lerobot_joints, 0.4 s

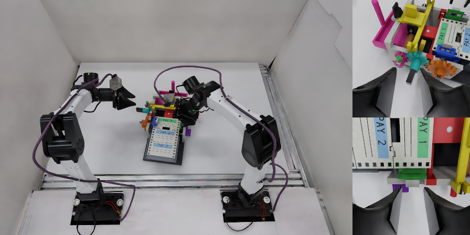R joints 32 104 90 -56 -22 -45, 313 -59 139, 7 49 -87, 99 -14 0, 32. L joints 2 106 79 -33 74 60, 406 173 175, 19 -95 -24, -98 -19 -1, 37. Camera -170 -14 946, 53 -1 -85, -1 -100 0
{"right_j1.pos": 31.7, "right_j2.pos": 103.8, "right_j3.pos": 89.6, "right_j4.pos": -55.7, "right_j5.pos": -22.2, "right_j6.pos": -45.2, "right_grip.pos": 34, "left_j1.pos": 2.4, "left_j2.pos": 106.2, "left_j3.pos": 79.2, "left_j4.pos": -33.5, "left_j5.pos": 74.1, "left_j6.pos": 60.3, "left_grip.pos": 40}

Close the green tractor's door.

{"right_j1.pos": 32.4, "right_j2.pos": 104.4, "right_j3.pos": 87.0, "right_j4.pos": -52.2, "right_j5.pos": -21.8, "right_j6.pos": -43.5, "right_grip.pos": 35, "left_j1.pos": 2.3, "left_j2.pos": 106.4, "left_j3.pos": 79.4, "left_j4.pos": -33.6, "left_j5.pos": 73.6, "left_j6.pos": 60.2, "left_grip.pos": 40}
